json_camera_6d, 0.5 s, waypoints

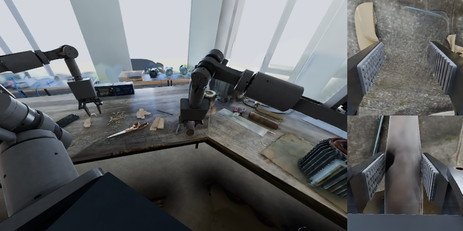R 79 43 581, 4 42 91, 100 3 -6, 39. L -473 -17 706, 3 83 55, 91 -25 33, 49. Base. Head 29 36. Camera 460, 0 -82 -58
{"right": {"position": [0.079, 0.043, 0.581], "rotation": [0.053, -0.907, 0.418, 0.998, 0.031, -0.059], "gripper": 0.039}, "left": {"position": [-0.473, -0.017, 0.706], "rotation": [-0.413, -0.491, 0.767, 0.910, -0.251, 0.329], "gripper": 0.049}, "base": [0.000, 0.000, 0.000], "head": [0.503, 0.620]}

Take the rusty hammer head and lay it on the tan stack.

{"right": {"position": [0.080, 0.043, 0.581], "rotation": [0.053, -0.907, 0.418, 0.998, 0.030, -0.060], "gripper": 0.000}, "left": {"position": [-0.318, -0.066, 0.729], "rotation": [-0.261, -0.457, 0.850, 0.963, -0.184, 0.197], "gripper": 0.050}, "base": [0.000, 0.000, 0.000], "head": [0.501, 0.618]}
